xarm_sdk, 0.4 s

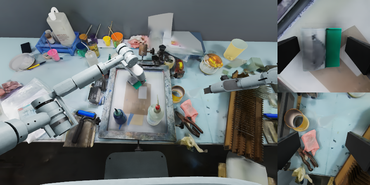R 511 -426 224, 37 3 -93, 10 -100 0, 87. L 661 -24 140, 20 -23 -95, -75 -66 0, 88. Base. Head -2 61. Camera 171 -4 827, 49 -3 -87, -3 -100 1
right.set_servo_cartesian([511.3, -425.8, 223.9, 179.8, -22.1, 5.8])
right.set_gripper_position(843)
left.set_servo_cartesian([661.1, -24.0, 140.1, 179.9, -17.9, -48.4])
left.set_gripper_position(845)
base.move(0.0, 0.0, 0.0)
head.move(-1.9, 61.0)

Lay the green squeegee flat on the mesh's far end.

right.set_servo_cartesian([511.4, -425.7, 223.9, 179.7, -22.1, 5.9])
right.set_gripper_position(850)
left.set_servo_cartesian([666.2, 26.1, 197.4, 179.8, -17.9, -48.0])
left.set_gripper_position(850)
head.move(-1.9, 60.9)
